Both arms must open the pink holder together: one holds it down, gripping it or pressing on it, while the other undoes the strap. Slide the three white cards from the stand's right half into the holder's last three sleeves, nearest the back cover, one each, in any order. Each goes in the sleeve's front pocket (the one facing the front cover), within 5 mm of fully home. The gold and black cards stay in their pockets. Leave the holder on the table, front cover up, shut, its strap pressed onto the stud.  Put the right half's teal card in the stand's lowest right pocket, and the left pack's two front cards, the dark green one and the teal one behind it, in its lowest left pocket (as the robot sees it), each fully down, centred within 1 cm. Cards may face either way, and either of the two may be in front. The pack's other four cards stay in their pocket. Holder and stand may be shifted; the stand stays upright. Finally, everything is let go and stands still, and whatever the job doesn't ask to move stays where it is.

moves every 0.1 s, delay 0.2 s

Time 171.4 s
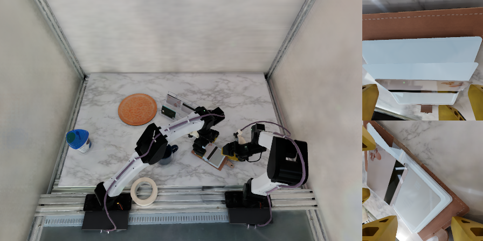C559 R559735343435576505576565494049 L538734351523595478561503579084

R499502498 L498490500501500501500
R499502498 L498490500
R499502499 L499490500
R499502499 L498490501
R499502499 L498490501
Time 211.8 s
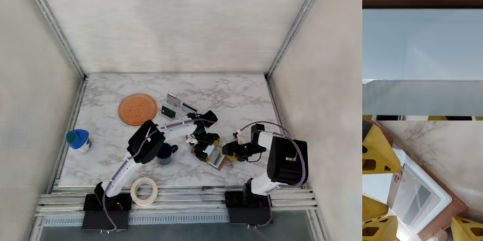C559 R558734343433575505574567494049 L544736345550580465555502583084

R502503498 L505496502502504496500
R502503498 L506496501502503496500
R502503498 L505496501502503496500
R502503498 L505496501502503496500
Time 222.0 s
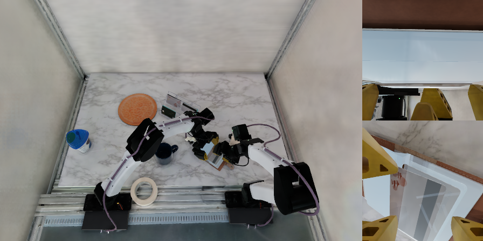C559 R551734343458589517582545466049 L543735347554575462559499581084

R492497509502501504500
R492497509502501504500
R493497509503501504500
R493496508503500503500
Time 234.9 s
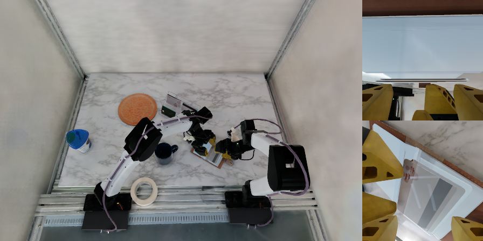C559 R551733345439579505578561485049 L542734349555576465554500584056

R502501508505500499500 L498501501
R502501507505500499500 L497501502
R501501505505501499500 L496502502
R501501504505501499500 L496503501
R501501503505501499500 L497504500
R501501502505502499500 L497505500
R501501502504502499500 L497505500
R501501503504502499500 L497506500
R502501503503502499500 L497506499
R502501503503502499500 L498505498
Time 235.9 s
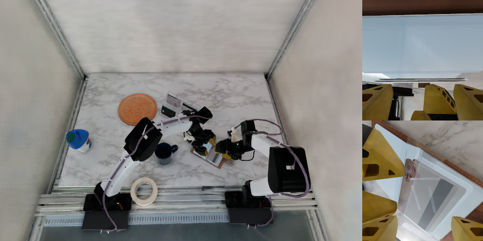C559 R551732345439579507578561486049 L542734349555576466554499584056

R501501503503502499500 L500505497
R501501503502502499500 L502505495
R501502503 L503505495
R501502503 L504505496
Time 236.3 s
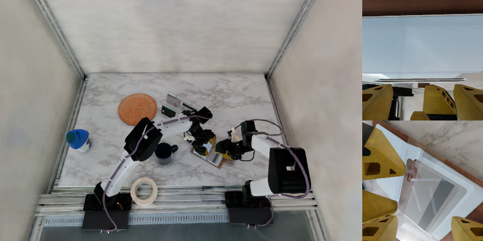C559 R551732345439579508578561487049 L542734349555576466554499584056

R501502503 L504504496
R501501503 L504504496
R501502503 L503504496
R501502503 L502504496
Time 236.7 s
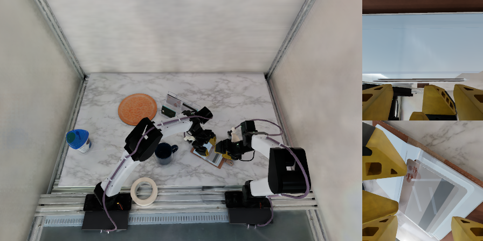C559 R551732345439579508578561487049 L543734349555576466553499585056

R502502503 L501504496
R501501503 L501504497
R501502503 L500504497
R501501503 L499504498
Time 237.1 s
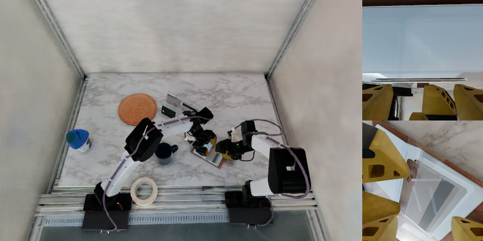C559 R551732345439579508578561487049 L544734349556576466553499584056

R501502503 L499503498
R501502503 L498503499
R501502503 L498503499
R501501503 L498503499
R501501503 L498503499
R501502503 L498503499
R501502503 L498503499
R501501503 L499503499
R501501503 L499503499
R501502503 L499502499
R501502503 L499502499
R501501503 L499502499
R501501503 L499502499
R501502503 L499502499
R501502503 L499502499
R501502503 L499502499
R501502503 L499502499
R501502503 L499502499
R502502503 L499502499
R501502503 L498498499500500502500
R501501503 L498494499
R501502503 L495493501503500507500
R501502503 L491493503507500512500
R501502503 L487494505510500517500
R501501503 L483494507512500520500
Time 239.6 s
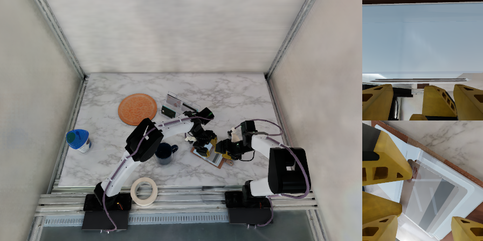C559 R551732345439579508578561487049 L544735349554577467554499584056

R501501503 L483494507509499516500
R501501503 L481496508510499517500
R501501503 L480497509511499520500
R501502503 L481500509512498521500
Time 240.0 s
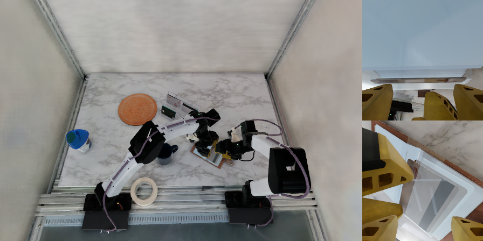C559 R551732345439579508578561487049 L544735349542587474555498584056

R501502503 L481503508511498520500
R501501503 L482505508508497515500
R501501503 L482507508505497512500
R501501503 L482507508503497509500
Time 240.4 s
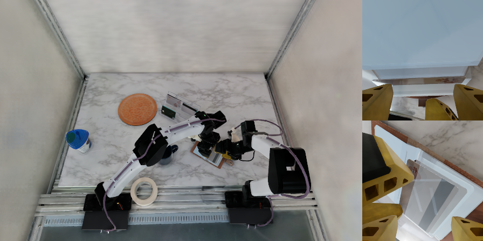C559 R551732345439579508578561486049 L543735349529594483556498583056

R501501502 L482507508502497509500
R501501502 L482507508502497508500
R501501503 L482507508502497508500
R501501503 L482507508502498508500
R501501503 L482507508502498508500
R501501503 L482507508502498508500
R501501502 L482507507502498508500
R501501503 L482507507502498508500
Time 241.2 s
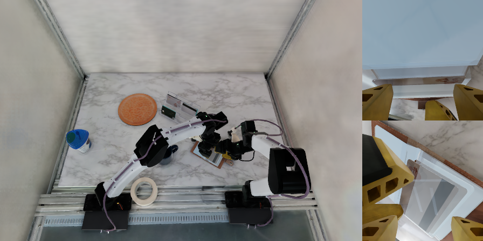C559 R551732345439579508578561486049 L543735349528595484555498583056

R501501503 L482507507502498508500
R501501502 L485502506501498507500
R501501502 L488497505501498506500
R501501503 L491492503500498506500
R501501503 L494487502500498505500
R501501503 L494486502500498504500
R501501503 L495485501
R501501502 L495486501
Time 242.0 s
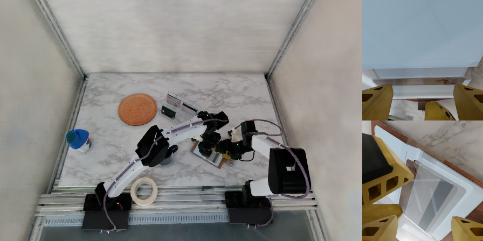C559 R551732345439579508578561486049 L543735349526595483555500584056

R501501502 L495486501
R501501502 L493487502
R501501502 L491487503501499502500
R500501502 L489488504501499502500
R500501502 L486489505502499503500
R501501502 L484490506502499504500
R500501502 L484493506502499504500
R500501502 L483495507502499504500
R501501502 L483495506502499504500
R500501502 L484495506502499504500
